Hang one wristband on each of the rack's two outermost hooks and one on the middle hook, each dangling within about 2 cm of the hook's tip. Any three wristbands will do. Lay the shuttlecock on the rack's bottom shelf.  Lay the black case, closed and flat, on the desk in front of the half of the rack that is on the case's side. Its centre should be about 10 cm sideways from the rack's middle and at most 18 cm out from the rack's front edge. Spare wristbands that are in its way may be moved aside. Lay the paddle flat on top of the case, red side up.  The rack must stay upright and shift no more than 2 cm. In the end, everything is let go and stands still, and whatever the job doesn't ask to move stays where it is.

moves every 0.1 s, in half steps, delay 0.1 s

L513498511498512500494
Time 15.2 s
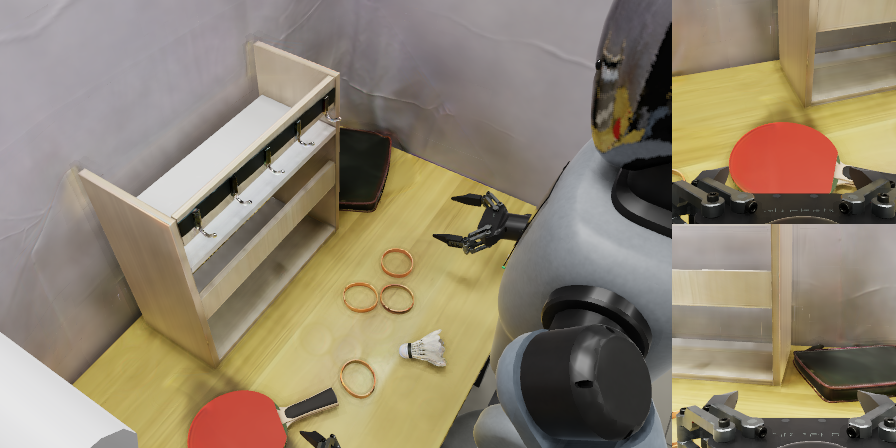C549 R548721448414527543545499589103e685667372 L473722334447559561577503564104e600687264

L525496520496526502495
L531496524494534502491e462458431
L535500524494536502494e454454429
L536502526494536502491
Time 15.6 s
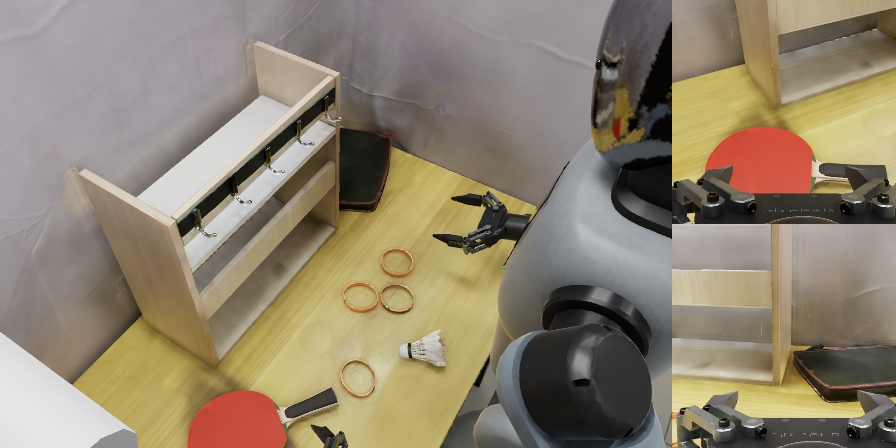C549 R548721448414527543545499589103e685667372 L478721338458560568587506548097e594682256

L536502526494536502494
L534500528494538502491
L534504526494538502494
L532504528494536502492
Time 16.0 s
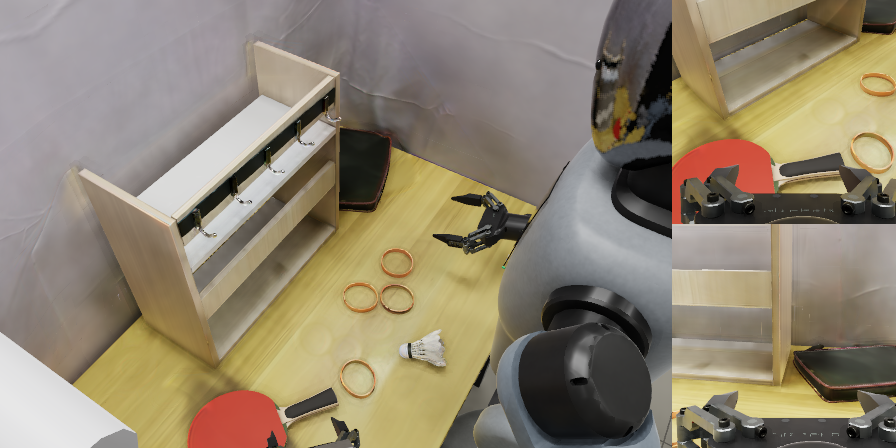C549 R548721448414527543545499589103e685667372 L486721344478562575597508522088e582677246

L530504530494536500495e422480465
L530504530496538500493e416482469
L530506530496538502495
L530506532496536502493
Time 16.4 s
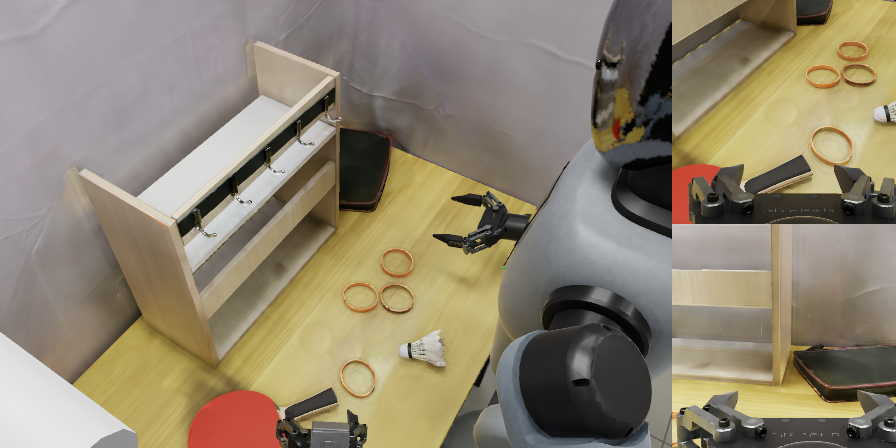C549 R548721448414527543545499589103e685667372 L493722351498565576599509495080e566674240

L530506532496536500495
L530508532496538500494
L530510534496538500500
L530512536496538500494
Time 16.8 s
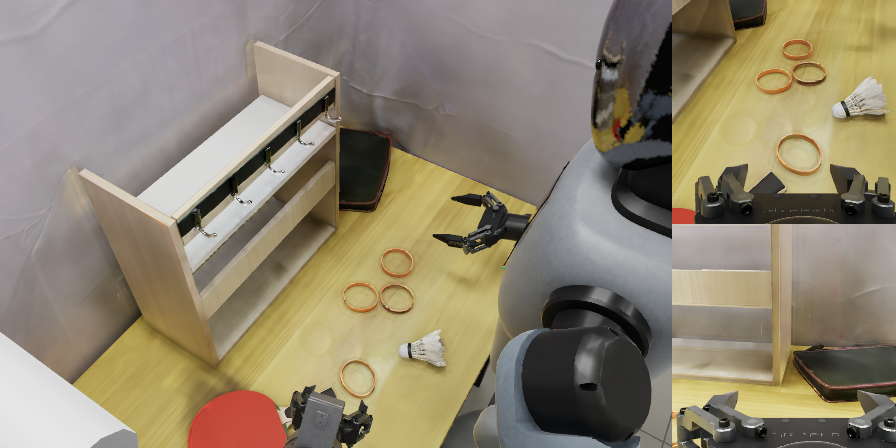C549 R548721448414527543545499589103e685667372 L500723357518567572594509468073e547670237

L528512534496538498500
L528514534496538498495
L526516536496536498500
L526516538498536498500
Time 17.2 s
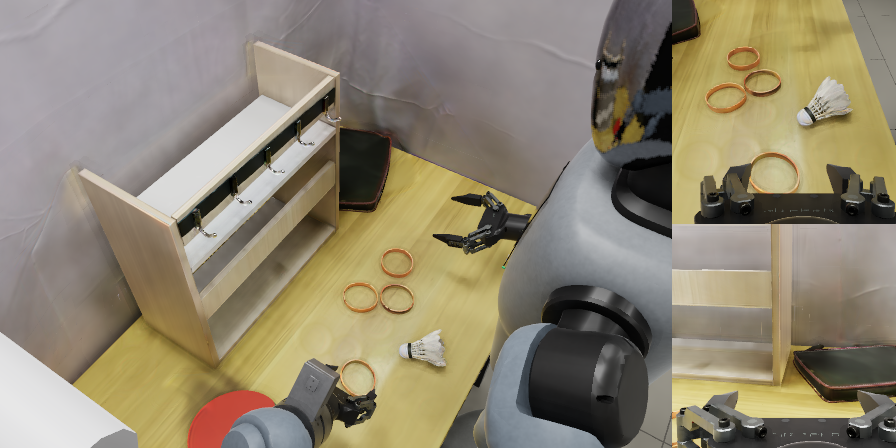C549 R548721448414527543545499589103e685667372 L507726365538569562582506443068e523666241

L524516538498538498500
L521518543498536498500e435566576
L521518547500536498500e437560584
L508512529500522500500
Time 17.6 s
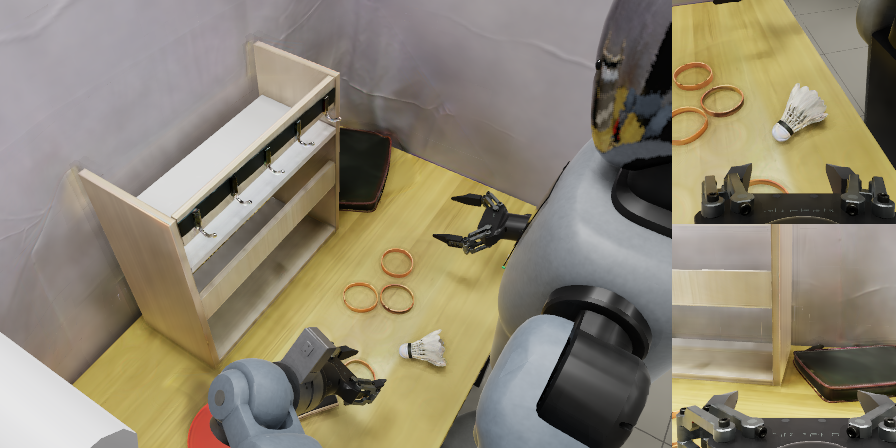C549 R548721448414527543545499589103e685667372 L513730372555569547563503422067e508674253

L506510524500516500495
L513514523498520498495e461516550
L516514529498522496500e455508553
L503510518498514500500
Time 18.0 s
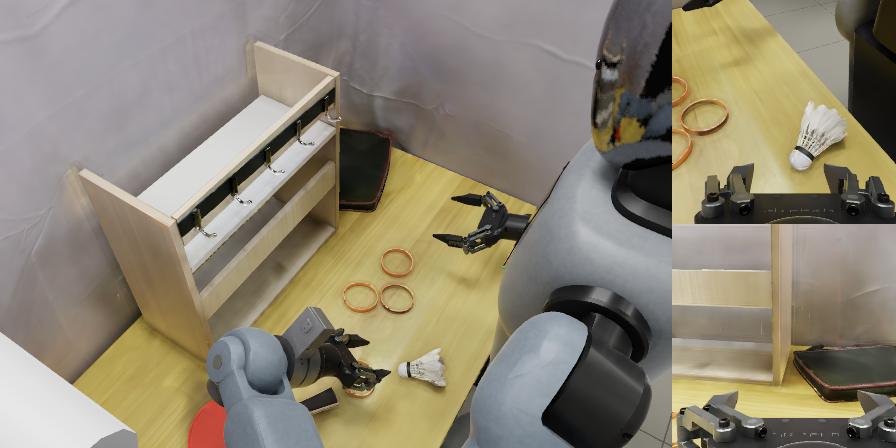C549 R548721448414527543545499589103e685667372 L517733377563568538550501414063e501680264

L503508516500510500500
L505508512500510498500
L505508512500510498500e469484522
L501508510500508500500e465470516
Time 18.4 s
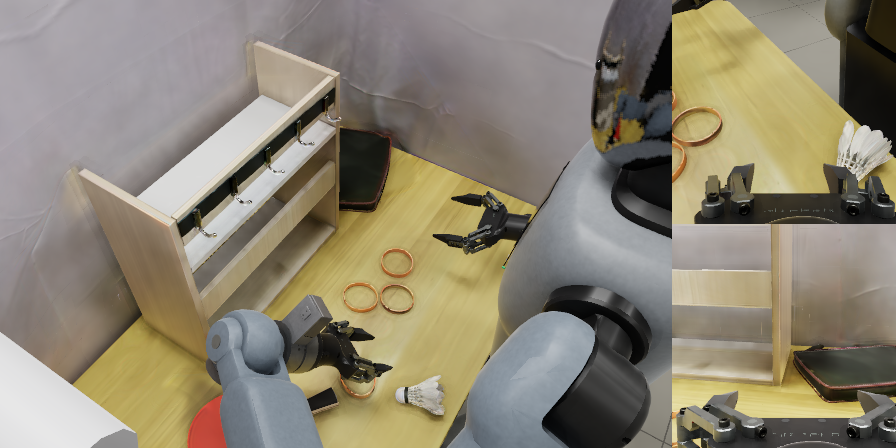C549 R548721448414527543545499589103e685667372 L519734380567567532543500410063e496682271

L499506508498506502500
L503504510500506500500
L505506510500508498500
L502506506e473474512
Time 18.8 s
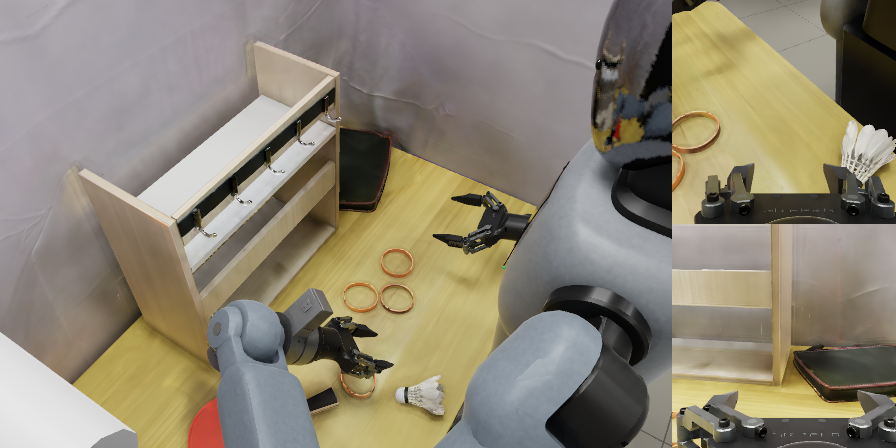C549 R548721448414527543545499589103e685667372 L519736382569567528538500408063e492679274

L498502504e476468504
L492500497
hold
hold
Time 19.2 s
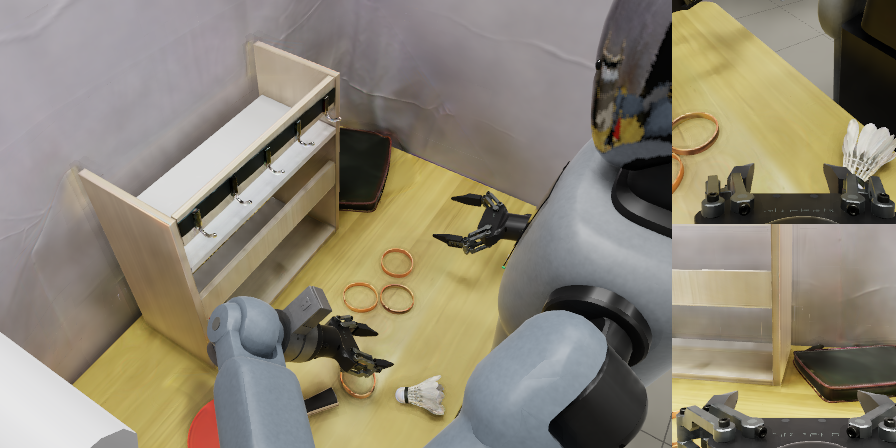C549 R548721448414527543545499589103e685667372 L520736383569567527537500407063e489676275

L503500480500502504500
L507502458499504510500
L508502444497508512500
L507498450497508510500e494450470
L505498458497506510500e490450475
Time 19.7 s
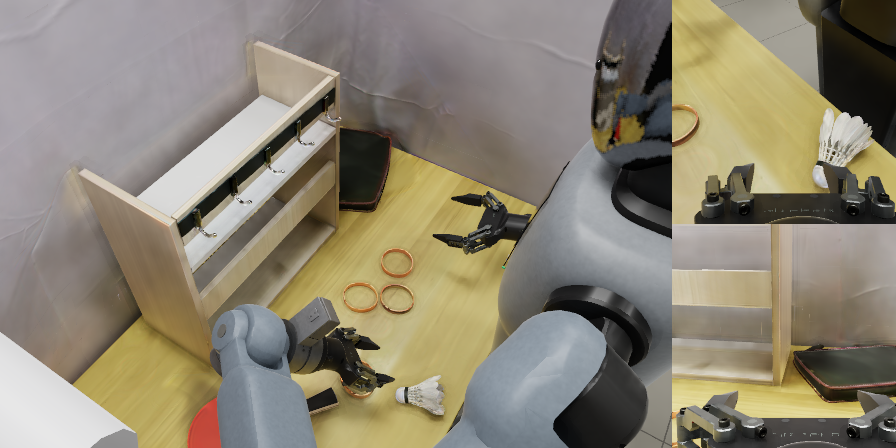C549 R548721448414527543545499589103e685667372 L520737375566571524534501406063e490672269

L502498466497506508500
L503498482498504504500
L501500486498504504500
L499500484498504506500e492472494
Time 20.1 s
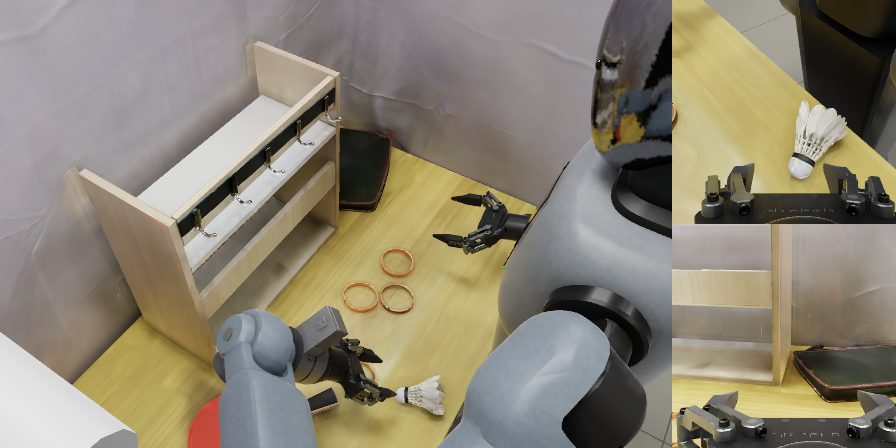C549 R548721448414527543545499589103e685667372 L520736369563574521531500405063e489665266

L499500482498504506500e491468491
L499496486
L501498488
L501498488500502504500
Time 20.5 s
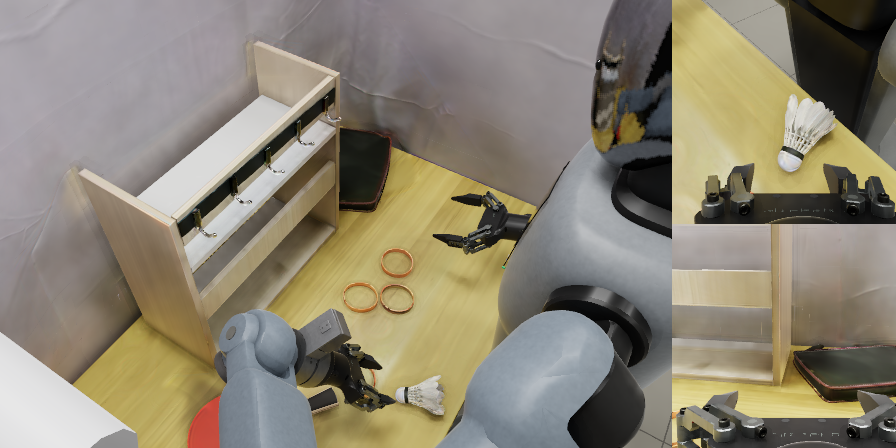C549 R548721448414527543545499589103e685667372 L520736366561577519530500405063e488661264

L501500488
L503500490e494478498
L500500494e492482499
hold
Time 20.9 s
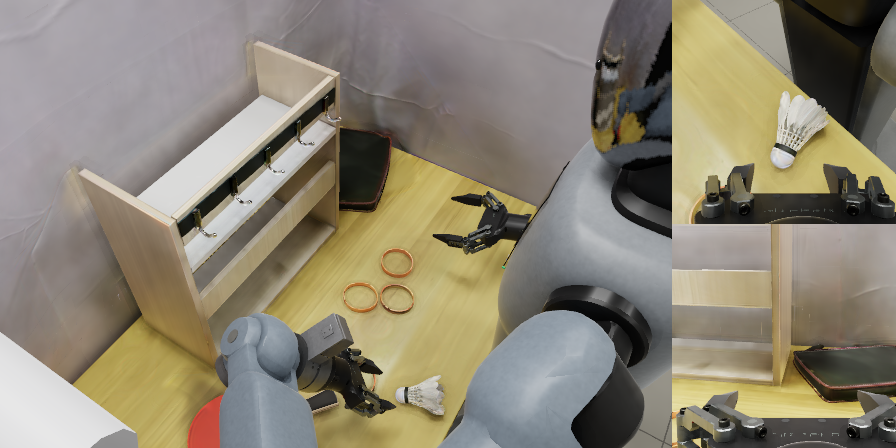C549 R548721448414527543545499589103e685667372 L520737364560578518529500404063e488659263

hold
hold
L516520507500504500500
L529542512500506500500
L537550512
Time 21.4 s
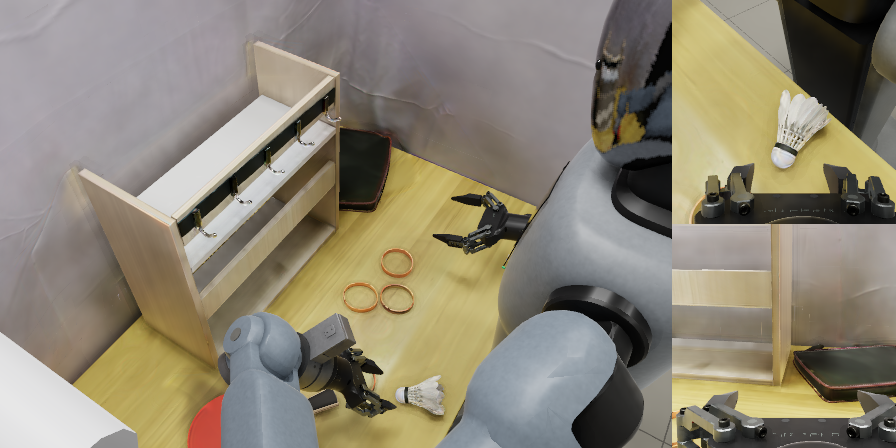C549 R548721448414527543545499589103e685667372 L521739365560578518528501404063e487659264

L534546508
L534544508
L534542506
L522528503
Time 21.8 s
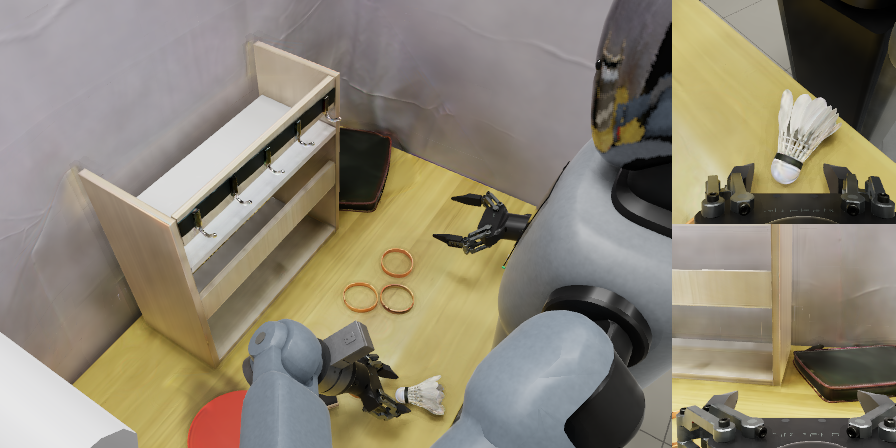C549 R548721448414527543545499589103e685667372 L528748367561578517527501404063e487664267

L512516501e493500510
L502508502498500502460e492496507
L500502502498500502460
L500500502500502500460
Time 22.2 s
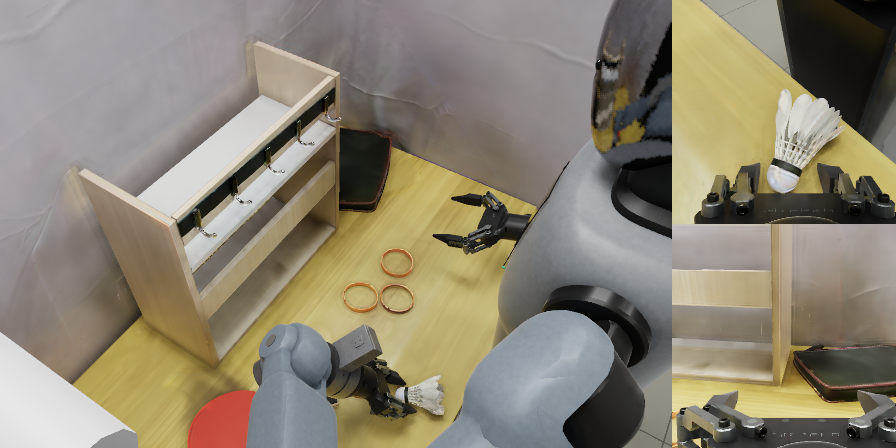C549 R548721448414527543545499589103e685667372 L530751367560578516527500404042e486665269

L500502500500502500477
L500502502500500500488
L498502502500500500489
L500502500500500500489
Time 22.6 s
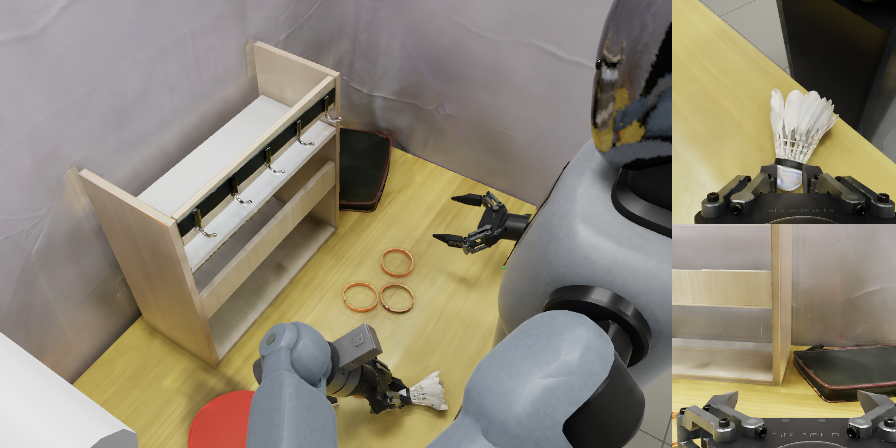C549 R548721448414527543545499589103e685667372 L530751367561578516526500403021e486665269

L500500500500500500489
L494478504502496500490
L490456507502492500490
L481442515504486498490
L477442519506482496490
L481466511504490498490
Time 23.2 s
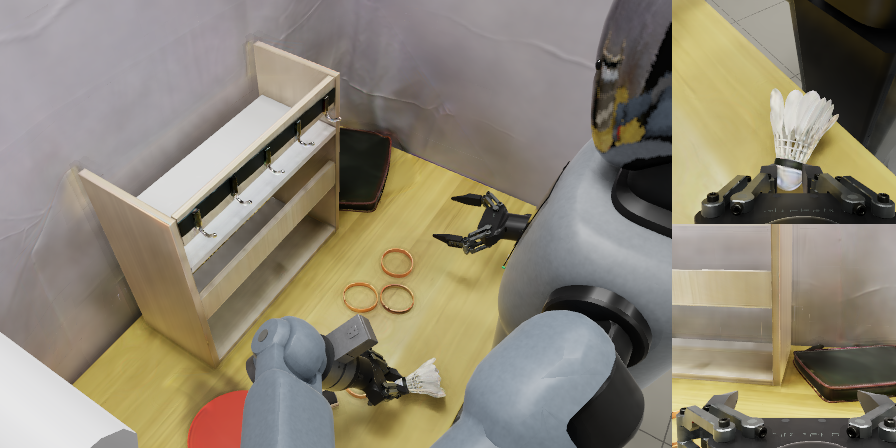C549 R548721448414527543545499589103e685667372 L527742369560577522533501406021e487662266

L496488504
L504496500
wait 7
L481500513504486498490
L464500526506474496490
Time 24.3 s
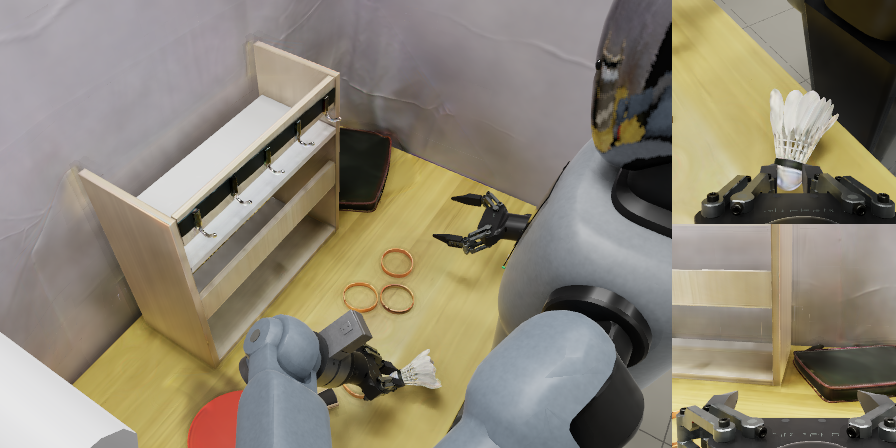C549 R548721448414527543545499589103e685667372 L526739371560576526537503407021e488660264

L450504529506466494490
L446504535508464495490
L442506534506464494490
L444504534506464494490
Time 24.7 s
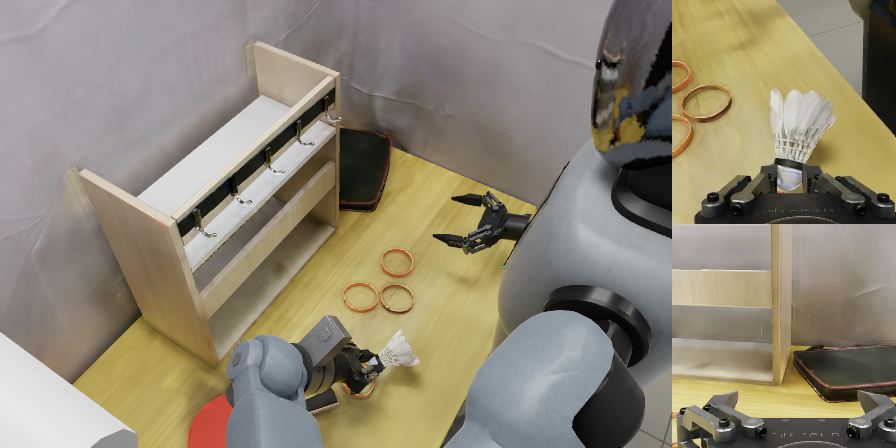C549 R548721448414527543545499589103e685667372 L516738379554571545558507419021e490658260

L440506534508462495490
L440506534508462495490
L440508534508462493490e517516489
L440506536506464492490e514520493
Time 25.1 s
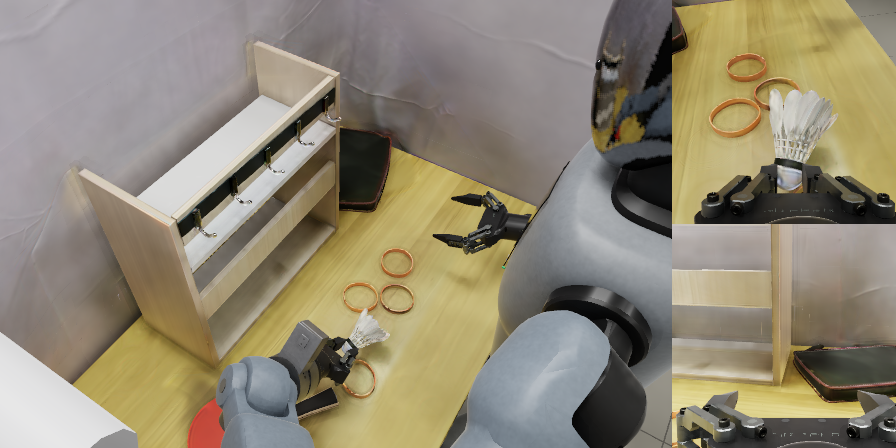C549 R548721448414527543545499589103e685667372 L504738387543565563578509438021e492657258

L439508538506464492490
L441506540508464495490
L465508522504478496490
L467508522504480496490
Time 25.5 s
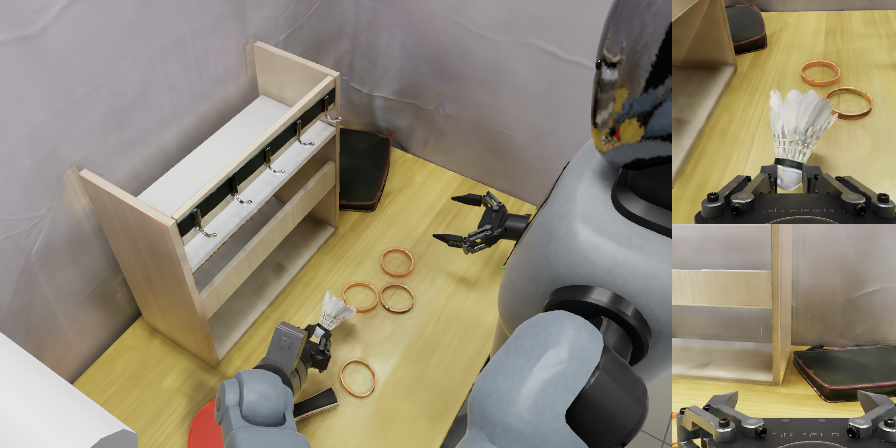C549 R548721448414527543545499589103e685667372 L492738395528560575591508459021e494661257

L446506537506472494490
L460508526502478496490
L458508525504478496490
L450506537506472494490e509538513
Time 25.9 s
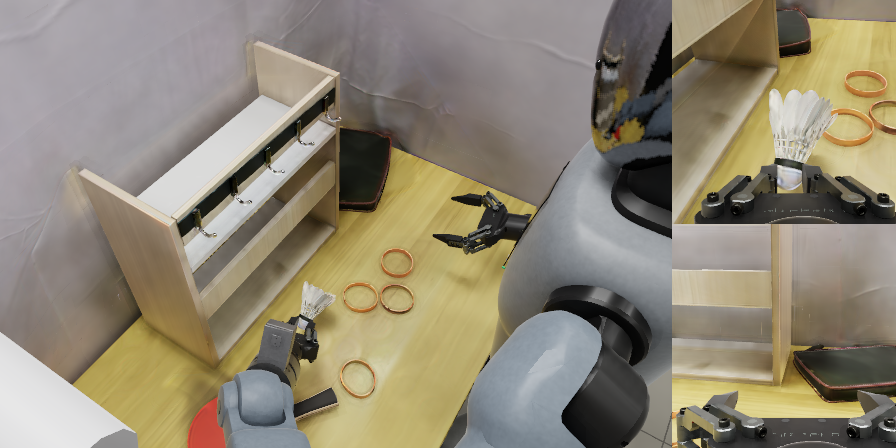C549 R548721448414527543545499589103e685667372 L484738402517556581597507475021e494664259

L458508529504478494490e509538513
L456508529504478494490
L442510534504472496490
L452510533504476496490
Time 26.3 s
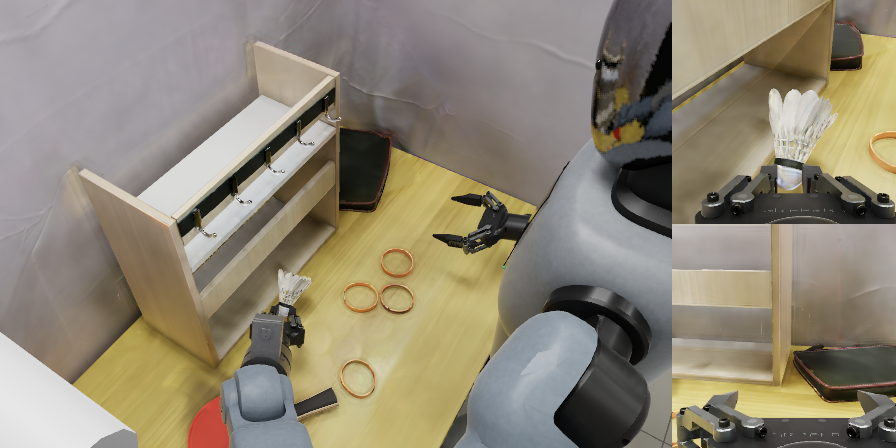C549 R548721448414527543545499589103e685667372 L473738409504552586600505493021e495671262

L454510533504478494490
L445510539504476494490
L447512539504476496490
L461516540502484498490e510550539
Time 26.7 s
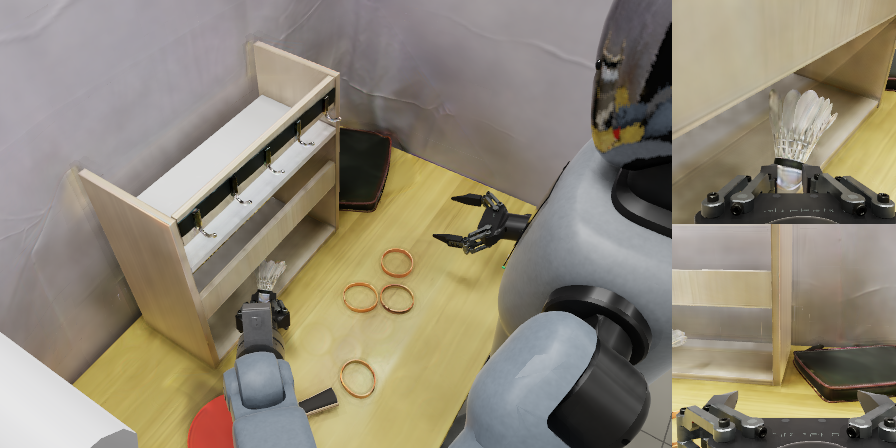C549 R548721448414527543545499589103e685667372 L463739417490548587599501510021e495678268

L475518539500492498490e508546539
L482518533
L482516525500496500490
L487510519
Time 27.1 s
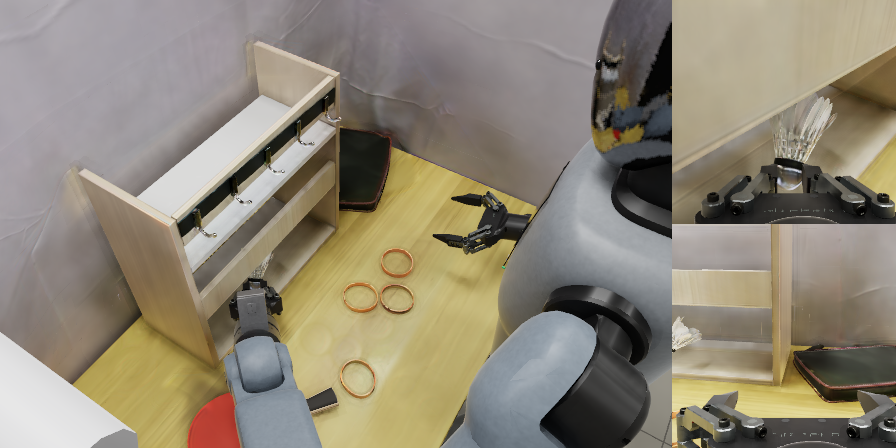C549 R548721448414527543545499589103e685667372 L458741425486547587599500516021e496686275

L493514514
L493516512
L495516510
L497514510
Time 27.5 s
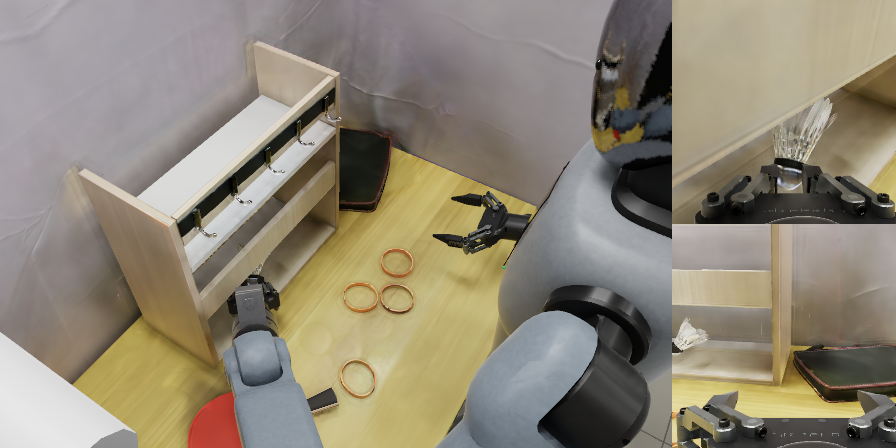C549 R548721448414527543545499589103e685667372 L457743428485547587599500517021e496688278

L497512510
L497512508
L497510508
L498508506
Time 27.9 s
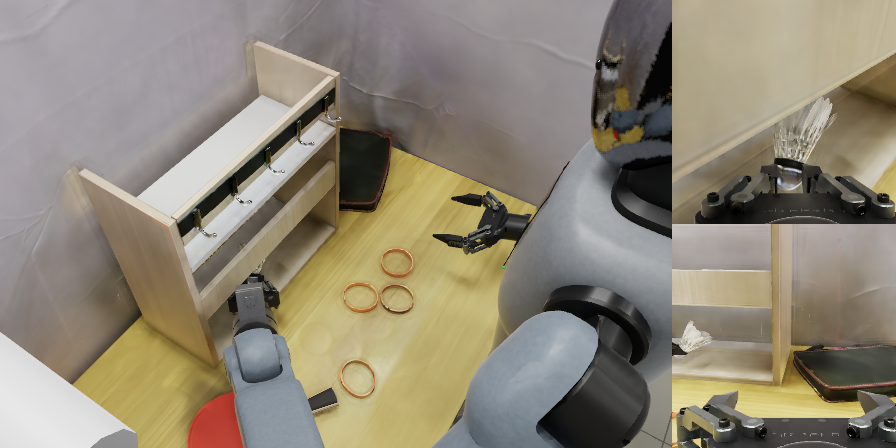C549 R548721448414527543545499589103e685667372 L457745430485547587599500517021e496689280

L498506502
L498506500
L500504500
L500504500
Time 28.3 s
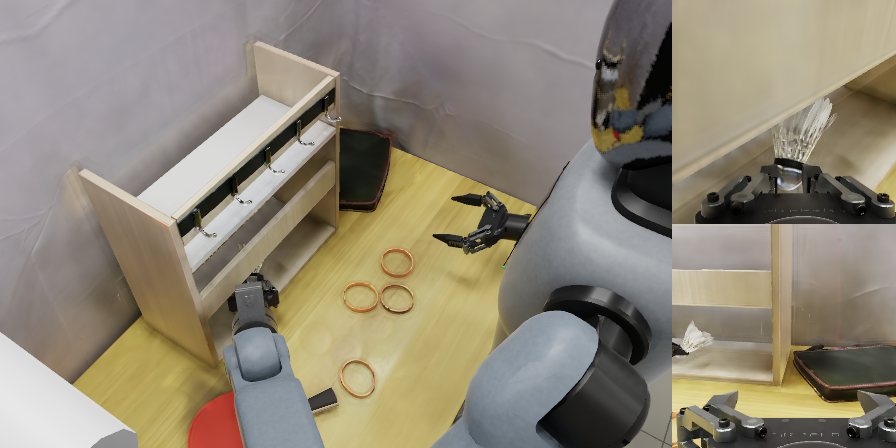C549 R548721448414527543545499589103e685667372 L456745431485547587599500517021e496689281

L500504500
hold
hold
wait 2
L500500500500498500514
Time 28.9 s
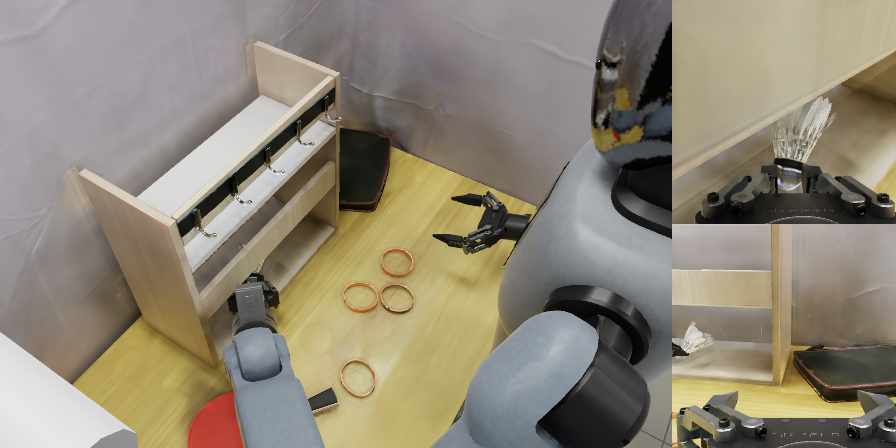C549 R548721448414527543545499589103e685667372 L456745431485547587599500517021e496690281

hold
L504500500500500498521
L502500500500500498514
L506478466500500500510
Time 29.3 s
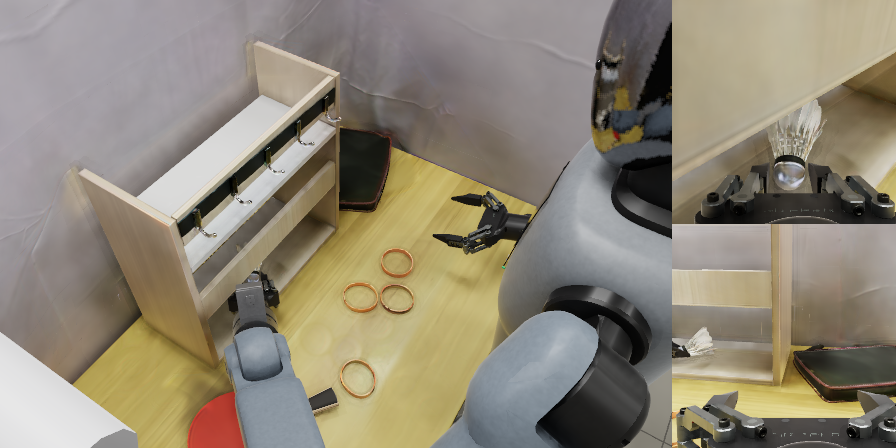C549 R548721448414527543545499589103e685667372 L456745431485547587599500517038e496689280

L512460433
L513454425
L520456437
L520460443
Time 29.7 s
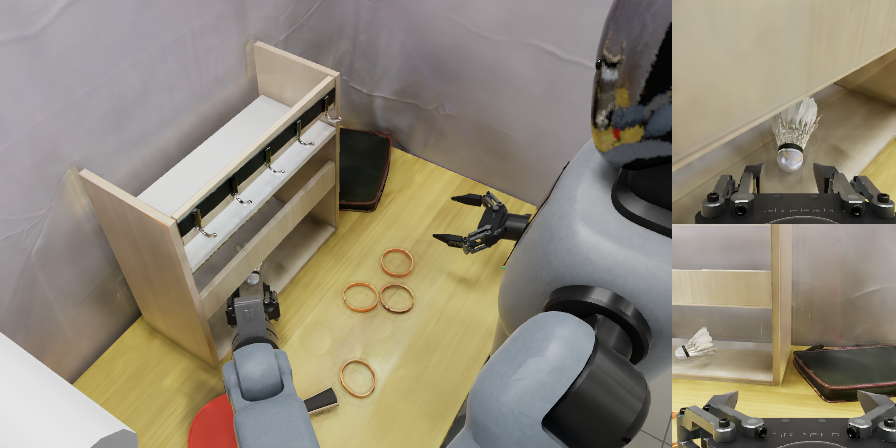C549 R548721448414527543545499589103e685667372 L458739419485548587598500517045e497682270

L541480461496510500515
L566496476492518499515
L571502483492520501510e509488481
L569508490490522503514e506498492
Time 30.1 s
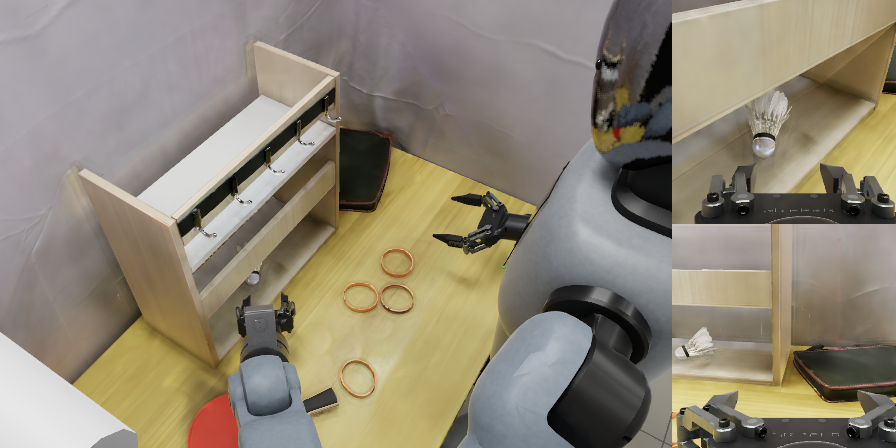C549 R548721448414527543545499589103e685667372 L467735411492550586600501509058e498675262

L572514499488524501512
L566512504490524501509
L566510508490526503510
L568514506488530503508
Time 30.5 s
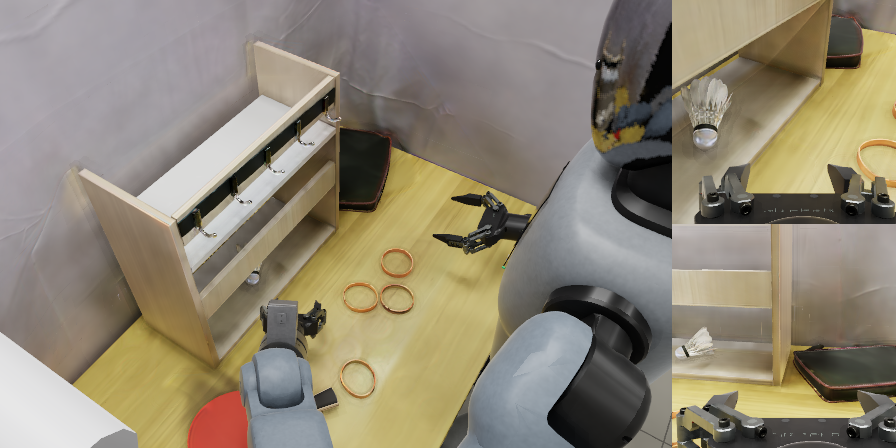C549 R548721448414527543545499589103e685667372 L482739410506558582600502491071e498675263

L550506507492522501505
L546506509490524503506
L554512509486528503505
L535504510492518503500
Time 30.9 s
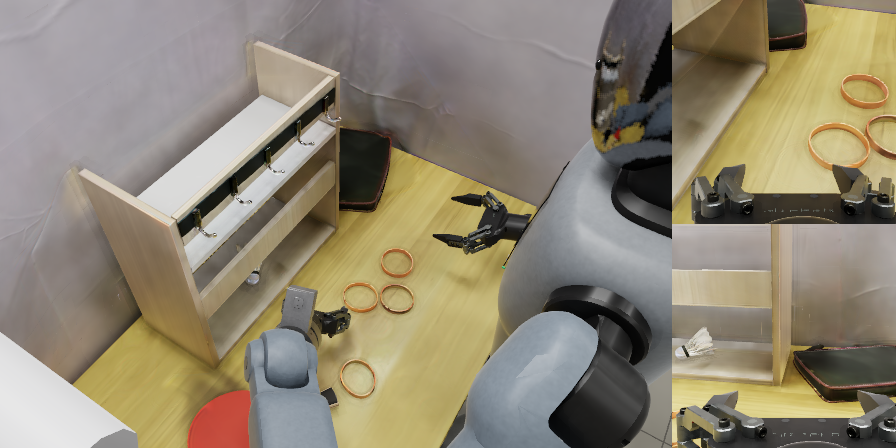C549 R548721448414527543545499589103e685667372 L494741411520565574596502472079e494676268

L526506508492516503500
L532508506490520503500
L529504510492518503500
L520506505494514502500
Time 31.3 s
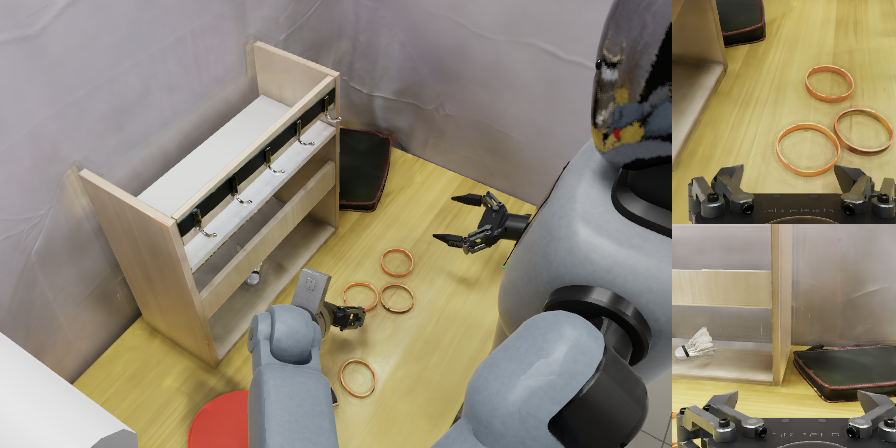C549 R548721448414527543545499589103e685667372 L502743413529570566591502459081e490678274

L516504505496512502500
L510504505496510502500e481488521
L510502505496508502500e479486521
L506502504496508502500
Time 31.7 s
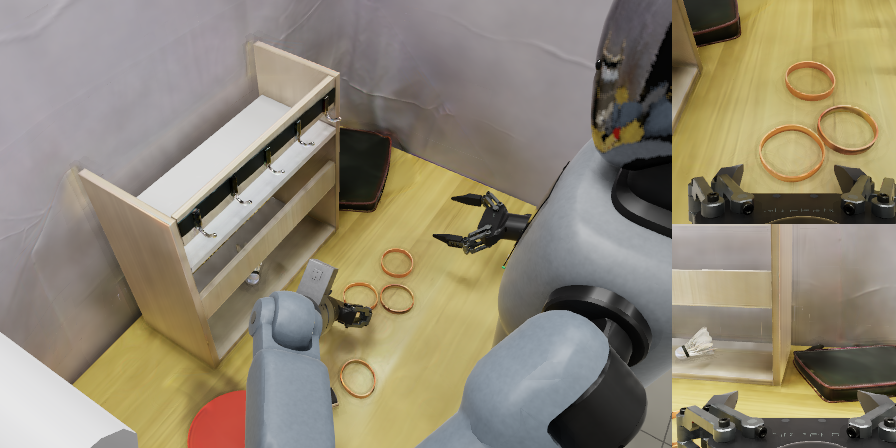C549 R548721448414527543545499589103e685667372 L505744414533572561587501451081e487677278

L510502503496508502500
L506504502496506502500
L508502503496506502500
hold
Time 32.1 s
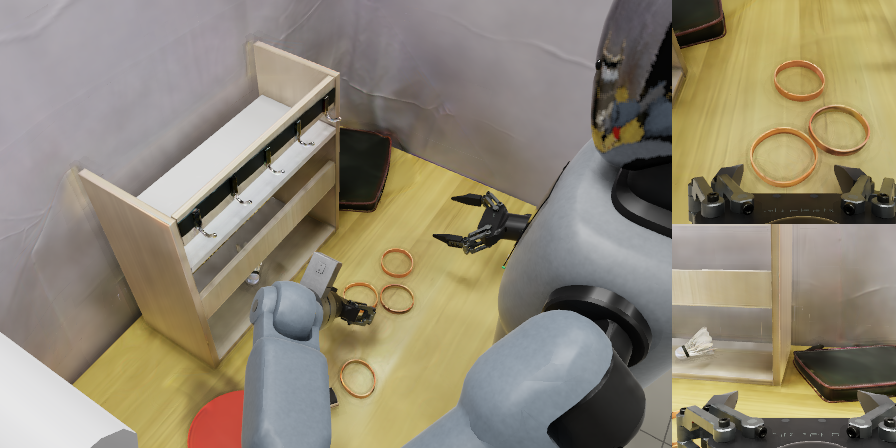C549 R548721448414527543545499589103e685667372 L508744414536574557584500446081e485676282

Le492490503
L496502500e494490500
L494500500
L494500500
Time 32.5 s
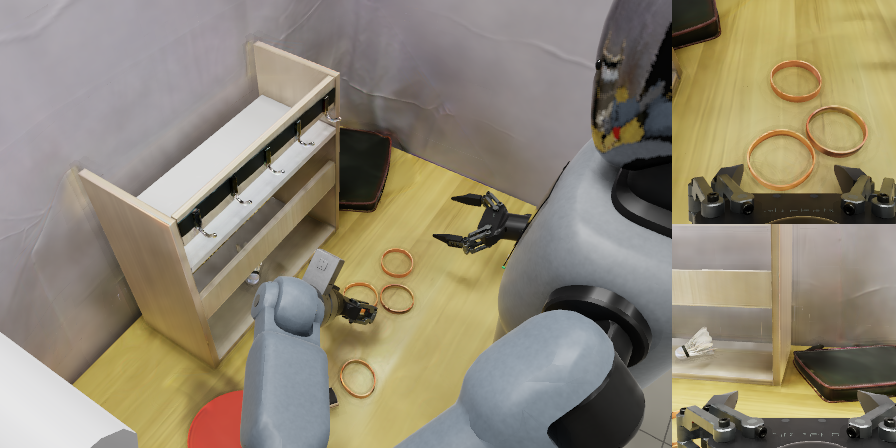C549 R548721448414527543545499589103e685667372 L509744415537575556584500445081e484675283

L494500500
L496500500
hold
hold
hold
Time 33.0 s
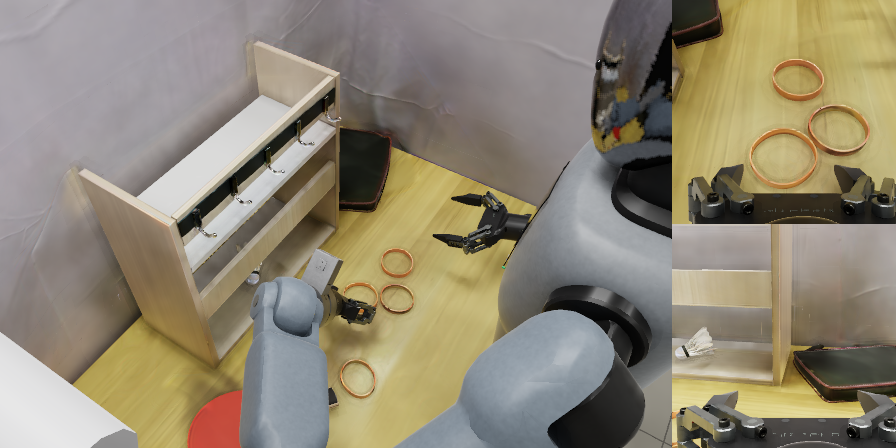C549 R548721448414527543545499589103e685667372 L508744415536575556584500445081e484676283

L503514512
L506530526
L514536531
L516536525
L513524515
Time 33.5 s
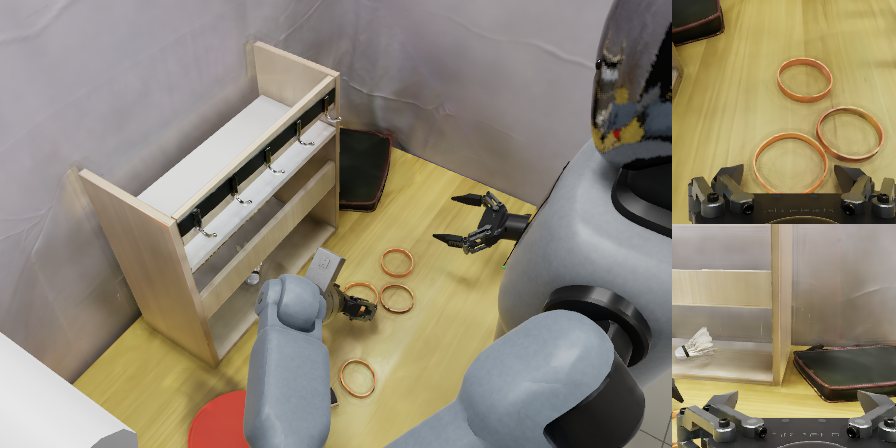C549 R548721448414527543545499589103e685667372 L509749419536575556584500446081e483678287

L507514508
L502508504500500500469e494494506
L504504502500500500469e494492504
L500500500500500500477
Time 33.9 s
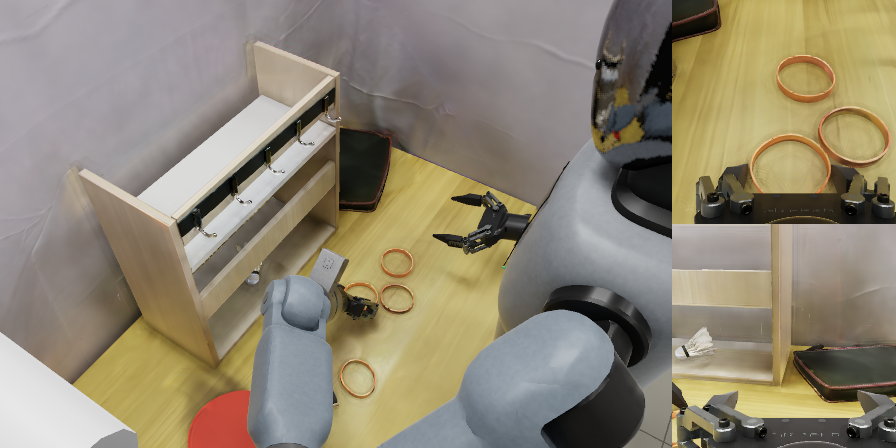C549 R548721448414527543545499589103e685667372 L511752421536575556584500446071e483679290

L500500500500500500481
L502500500500500500481
L502500500500500500481
L500478498504498500490
L496456496508496501490
L493448492512494503490
